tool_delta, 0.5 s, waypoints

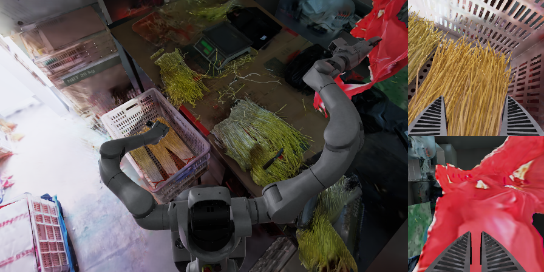R 740 634 780, 83 4 55, 6 -100 -2, 16. L -314 1312 701, -20 89 41, 52 -26 82, 101. Camera 1179, -1 89 46, 100 1 0

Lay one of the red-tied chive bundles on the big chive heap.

R500500500500500500497 L430522507492519531501
